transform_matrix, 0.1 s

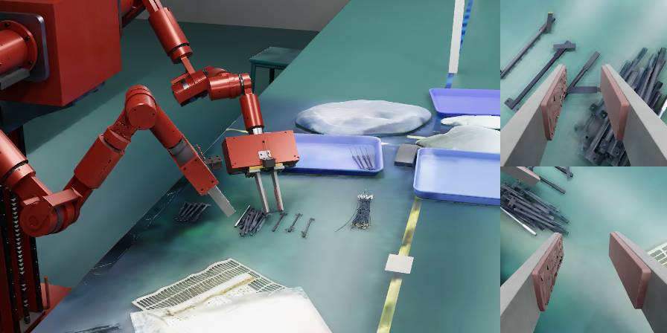R 473 -202 97, 46 32 -83, 57 -82 0, 36. L 538 -62 38, 37 -52 -77, -81 -59 1, 27. Camera 970 -1670 831, -27 88 -39, 96 29 0
right matrix: 0.681 0.571 0.459 0.473 0.473 -0.821 0.320 -0.202 0.559 -0.001 -0.829 0.097; gripper: 0.036
left matrix: 0.455 -0.808 0.373 0.538 -0.617 -0.589 -0.522 -0.062 0.642 0.007 -0.767 0.038; gripper: 0.027

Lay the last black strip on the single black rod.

right matrix: 0.680 0.572 0.459 0.473 0.474 -0.820 0.320 -0.202 0.560 0.000 -0.829 0.097; gripper: 0.034
left matrix: 0.452 -0.809 0.377 0.539 -0.619 -0.588 -0.520 -0.066 0.643 0.002 -0.766 0.037; gripper: 0.000
